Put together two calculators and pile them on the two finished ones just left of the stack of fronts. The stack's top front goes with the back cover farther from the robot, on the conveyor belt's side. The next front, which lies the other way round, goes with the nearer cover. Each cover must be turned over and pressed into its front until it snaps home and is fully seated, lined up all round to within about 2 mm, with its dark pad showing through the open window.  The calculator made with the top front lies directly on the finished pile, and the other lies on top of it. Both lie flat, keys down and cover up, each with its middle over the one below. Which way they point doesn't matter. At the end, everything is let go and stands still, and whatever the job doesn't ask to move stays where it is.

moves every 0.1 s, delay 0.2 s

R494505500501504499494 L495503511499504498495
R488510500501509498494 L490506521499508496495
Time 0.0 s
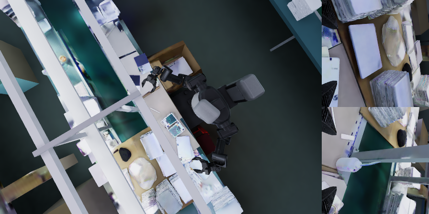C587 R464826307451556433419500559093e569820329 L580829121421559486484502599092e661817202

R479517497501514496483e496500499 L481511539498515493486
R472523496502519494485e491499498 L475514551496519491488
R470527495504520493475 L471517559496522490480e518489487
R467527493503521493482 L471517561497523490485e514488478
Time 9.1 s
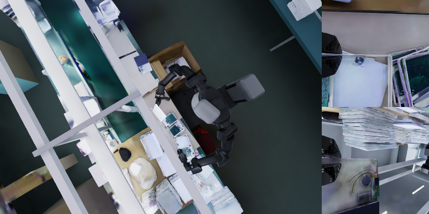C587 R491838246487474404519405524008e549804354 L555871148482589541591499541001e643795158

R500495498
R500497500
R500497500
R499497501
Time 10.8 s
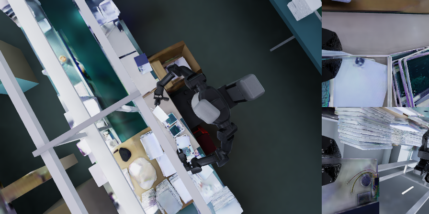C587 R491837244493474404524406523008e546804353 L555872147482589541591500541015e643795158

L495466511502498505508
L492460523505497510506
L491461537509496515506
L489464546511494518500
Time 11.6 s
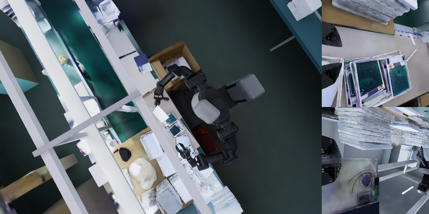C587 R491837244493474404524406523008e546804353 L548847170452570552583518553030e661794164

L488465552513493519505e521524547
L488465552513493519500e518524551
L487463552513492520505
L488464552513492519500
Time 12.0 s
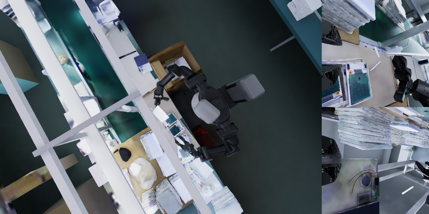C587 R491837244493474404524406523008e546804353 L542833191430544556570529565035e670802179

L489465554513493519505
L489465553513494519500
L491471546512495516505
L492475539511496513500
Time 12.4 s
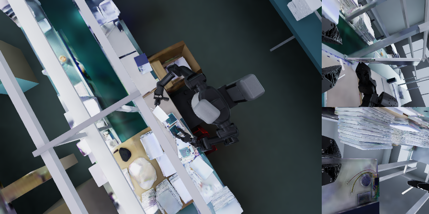C587 R491837244493474404524406523008e546804353 L536818211415512552552535578040e674809199

L494484528508497509500
L496490520505498506500
L498496509503499503500
L499499503e501499497
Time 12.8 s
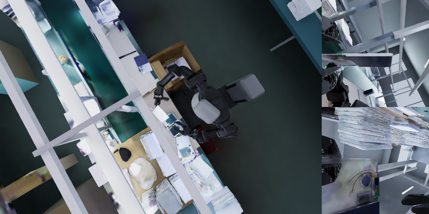C587 R491837244493474404524406523008e546804353 L533808225412491547542533584044e674812212

Le501499495
hold
hold
hold
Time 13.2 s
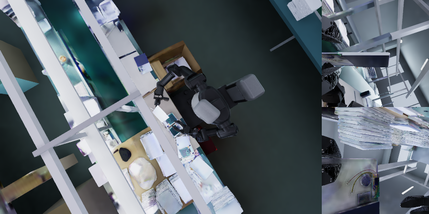C587 R491837244493474404524406523008e546804353 L532807226412488546541533585044e673812212

L492498504499504498500
L484497507498508497500
L476491510496513498493
L470490513496515497493
L472491511496513497490
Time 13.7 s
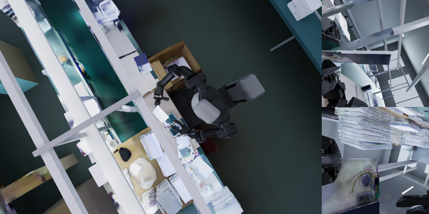C587 R491837244493474404524406523008e546804353 L528807229416492554549532581043e667814208

L477493511497511498493e462506476
L481497511498507498489
L483499512498506499492
L487499513499505499490
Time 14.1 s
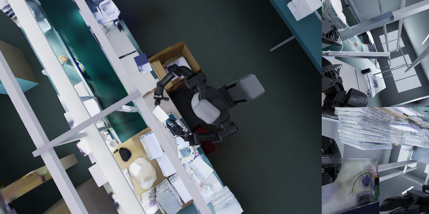C587 R491837244493474404524406523008e546804353 L518805233427498568564533570033e651819198

L488499510499503499494
L494499506499502500484
L498500502500501500486
L499501500500500500480e501498492
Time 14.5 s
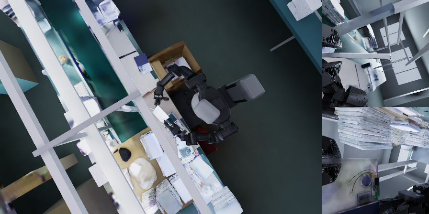C587 R491837244493474404524406523008e546804353 L513804238431501572568533565022e644819196

L500500501500500500487e501497492
L500500500500500500491
L500500500500500500491
L500500500500500500491
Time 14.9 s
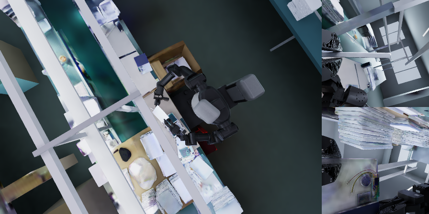C587 R491837244492474404524406523008e546804353 L513804238431501573569533565010e643819194

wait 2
R500500500500500500514
R500500501500500500506
R500500501500500500514
R500500501500500500510
R501503512500500500507
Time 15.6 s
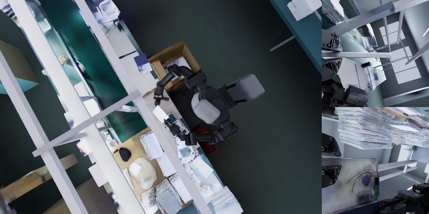C587 R491837244493474404524406524016e546804354 L513805238431501573569533565010e643819194

R502507523
R500510537505500500500 L507504492496496500491
R498509546508500501500 L514509484491493500491
R493502557516500502500 L528516472485489501491
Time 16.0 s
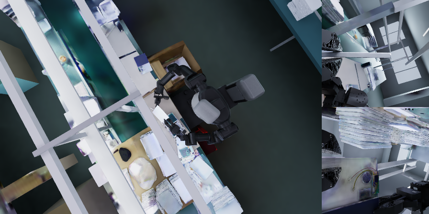C587 R492838250493475404524406523023e546801357 L513805237430501572568533565010e645818194

R491499562523500502500 L536520462480485501491
R490495565526499504500 L542523459478484500491
R492497563527498503500 L543523459478484501491
R495500554523498502500 L544525459478484500491
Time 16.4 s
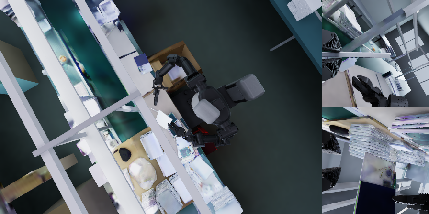C587 R488838274493499400527404499023e544783372 L524812224418516555555550567010e662812191

R500503537517497501500e509474511 L528516477487491499491
R497504547521499501500e527494514 L528514477488491500491
R485499560524500504500 L535519464481486501491
R480496565525500505500 L544529460479484499491
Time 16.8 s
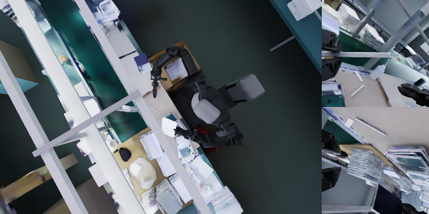C587 R487839294497530405530409470023e542761380 L538821210409527532542567561010e683800194

R480501564525500505500 L545528462481485500491
R481504564525500505500 L545530462482486499491
R483509563525500504500 L545534460482486498491
R483511562525500504500 L545534461483486499491e513484534
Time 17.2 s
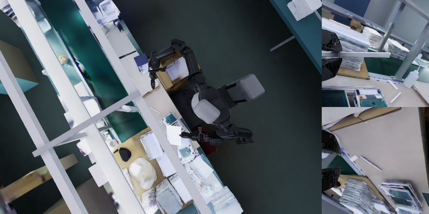C587 R481841320496563422536428440023e549757384 L554830194405530503528584546010e697787203

R484515561525499504500 L544534462484486499491e507490532
R484516559524499504500 L544535462484486499491
R485519560524499503500 L538531467486488499491
R485519560524499502500 L532529474489490499491
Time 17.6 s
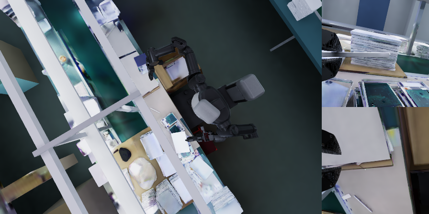C587 R474847346492587451540457419023e548754384 L571842177407527476521594527010e702781215

R487520555523499502500 L521525482493494500491
R489521550521499502500 L513525488496496500491
R494527536514500501500 L506522495497498500491
R497531523509500500500 L502520499
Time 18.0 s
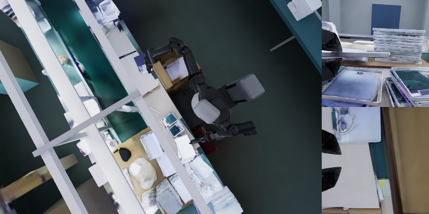C587 R468855370488598483542489410023e543752382 L582853168411523461518597515010e701783220

R502528513505500499500 L500511500
R503522506 L499503500
R503512503
R503504503
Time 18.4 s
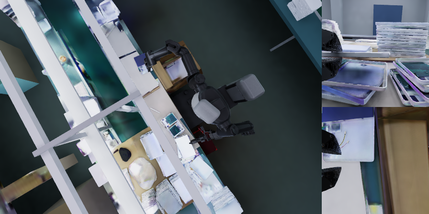C587 R466865378487599493543499410023e538752379 L583859167411523460518597514010e699787220

R501501502
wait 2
L501501501
L501503501
L501504502
L501504502
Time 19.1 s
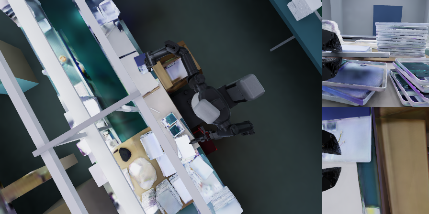C587 R466867379488599494543500410023e537752379 L583860167411522460518597514010e699787221

L501505501
L501506501
L500504501
L500503501
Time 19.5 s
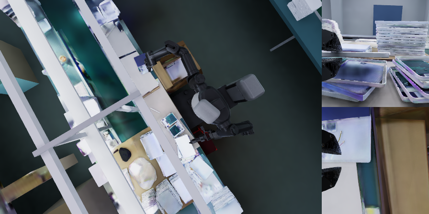C587 R466867379488599494543500410023e537752379 L584861167411522460518597514010e698788221

L500503500
L500504500
L500504500
L500503501
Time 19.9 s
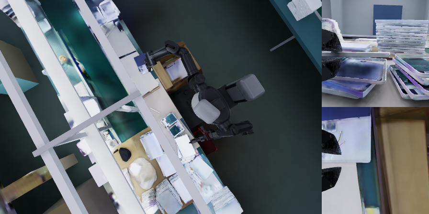C587 R466867379488599494543500410023e537752379 L584863167411522460518597514010e698788221

L500503501
L500503500
L500504500
L500503500
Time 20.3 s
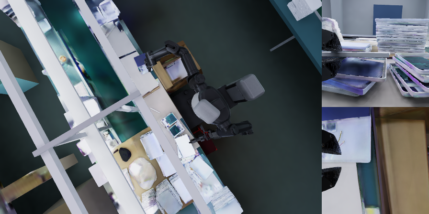C587 R466867379488599494543500410023e537752379 L584864167411522460518597514010e697789220

L500504501
L500500500
L500500500
hold
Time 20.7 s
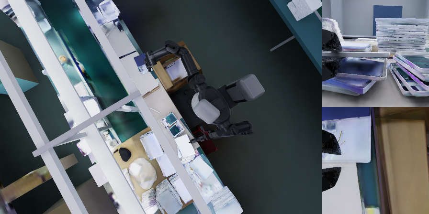C587 R466867379488599494543500410023e537752379 L584864167411522460518598513010e697790220

hold
hold
L501499499
L502498498499501499491
L503499495
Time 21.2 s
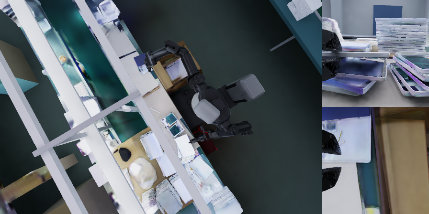C587 R466867379488599494543500410023e537752379 L583864167411522460518597514010e697790220

L502500493
L502500493
L501500493
L500502495499499500491
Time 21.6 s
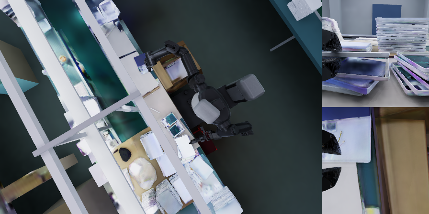C587 R466867379488599494543500410023e537752379 L584864166411523460519597513010e697789219

L500504497497499499491
L499504498
L498503498498500500491
L496502496
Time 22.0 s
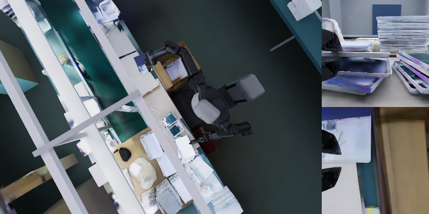C587 R466867379488599494543500410023e537752379 L584865164411523460520597511010e697790219

L494501495
L494500495
L494500495
L496502496
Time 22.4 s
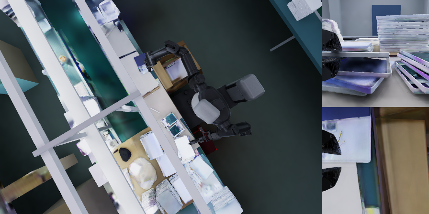C587 R466867379488599494543500410023e537752379 L582866163411522460520598510010e696792218

L497502497
L499501498502500494514
L499500499504500489505
L498496498505500487516
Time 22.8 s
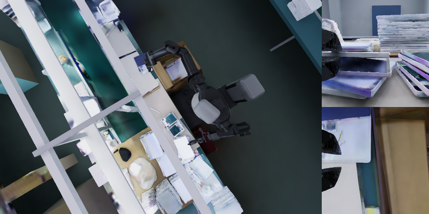C587 R466867379488599494543500410023e537752379 L581866162412524460521597510011e695792217

L497494498506500486512
L495494497507500484521
L494494496507500483516
L494495496506500485514
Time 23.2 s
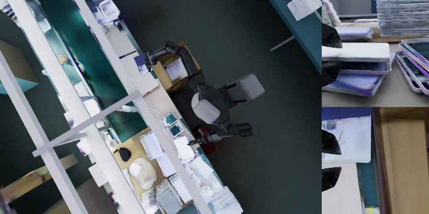C587 R466867379488599494543500410023e537752379 L580868162419546463542589520027e697789216

L495497497506500485507
L498498499504500490500
L501497500502500495500
L508499502501500497500
